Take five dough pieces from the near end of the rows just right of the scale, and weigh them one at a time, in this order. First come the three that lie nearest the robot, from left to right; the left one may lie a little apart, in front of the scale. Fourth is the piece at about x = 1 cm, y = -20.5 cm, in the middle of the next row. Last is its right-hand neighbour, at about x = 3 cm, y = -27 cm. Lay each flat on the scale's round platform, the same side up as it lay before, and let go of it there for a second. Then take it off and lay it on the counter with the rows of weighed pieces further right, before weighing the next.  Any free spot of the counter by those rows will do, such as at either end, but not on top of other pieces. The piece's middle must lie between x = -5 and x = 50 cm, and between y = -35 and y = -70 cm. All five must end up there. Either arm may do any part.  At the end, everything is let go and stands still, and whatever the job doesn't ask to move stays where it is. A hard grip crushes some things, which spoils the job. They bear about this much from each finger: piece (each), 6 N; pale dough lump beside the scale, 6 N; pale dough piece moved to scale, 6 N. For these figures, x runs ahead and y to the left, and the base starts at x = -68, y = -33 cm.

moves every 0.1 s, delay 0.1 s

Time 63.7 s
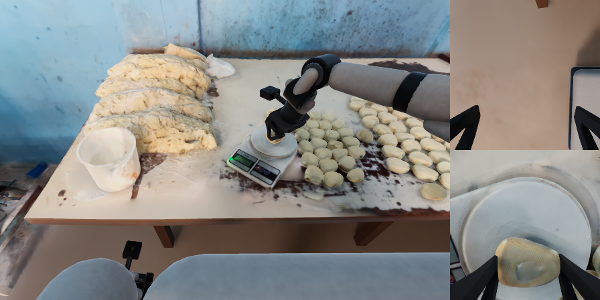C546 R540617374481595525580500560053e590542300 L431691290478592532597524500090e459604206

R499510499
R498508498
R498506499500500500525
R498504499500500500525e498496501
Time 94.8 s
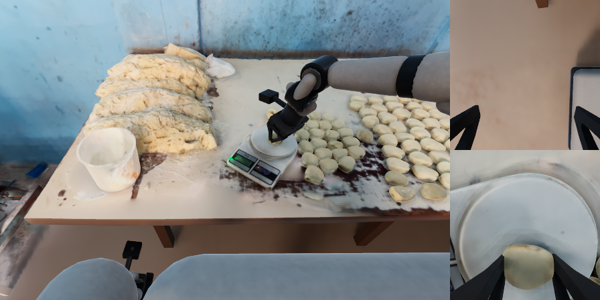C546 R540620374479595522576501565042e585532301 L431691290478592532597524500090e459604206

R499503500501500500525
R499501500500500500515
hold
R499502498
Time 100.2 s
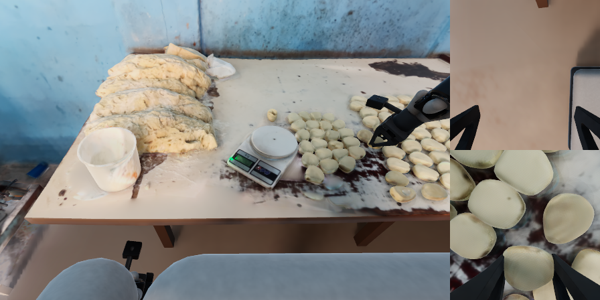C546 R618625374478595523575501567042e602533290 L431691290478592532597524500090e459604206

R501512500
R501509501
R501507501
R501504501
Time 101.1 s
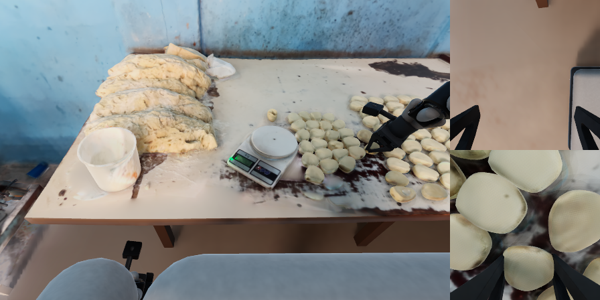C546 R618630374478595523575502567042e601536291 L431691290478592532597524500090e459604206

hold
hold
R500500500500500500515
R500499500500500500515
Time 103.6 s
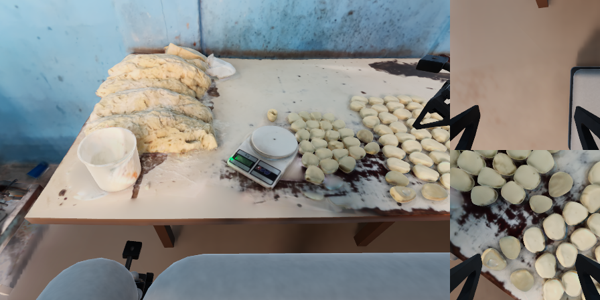C546 R622587357479595525574499567089e610508265 L431691290478592532597524500090e459604206

R499501496
R500500497
hold
hold
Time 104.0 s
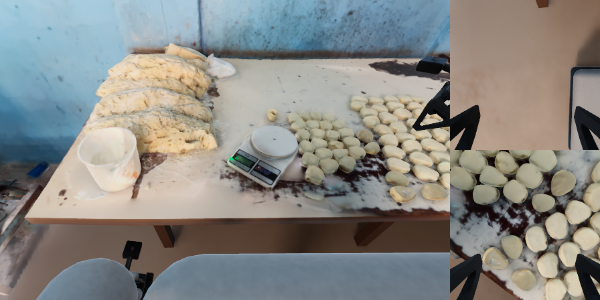C546 R622587356479595524574500567089e610508265 L431691290478592532597524500090e459604206

hold
hold
hold
hold
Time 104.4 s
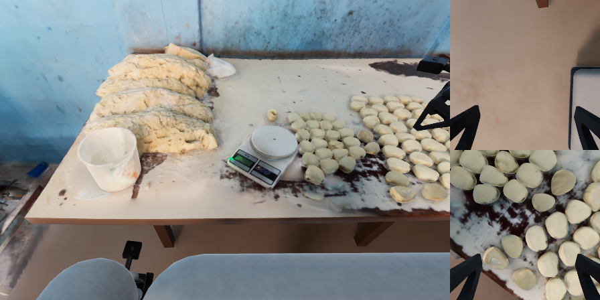C546 R622587356479595524574500567089e610508265 L431691290478592532597524500090e459604206

hold
hold
hold
hold
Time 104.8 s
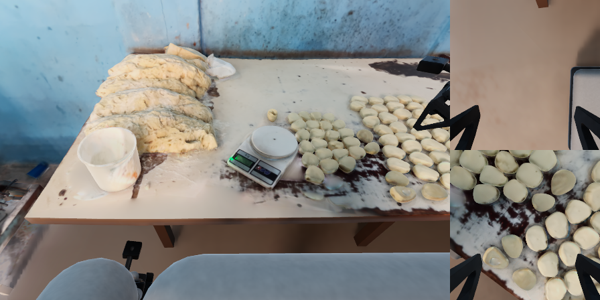C546 R622587356479595524574500567089e610508264 L431691290478592532597524500090e459604206

hold
hold
hold
hold
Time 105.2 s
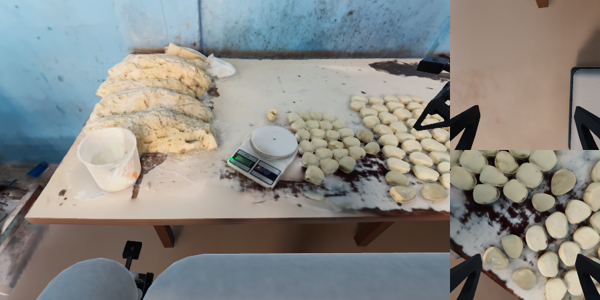C546 R622587356479595524574500567089e610508264 L431691290478592532597524500090e459604206

done
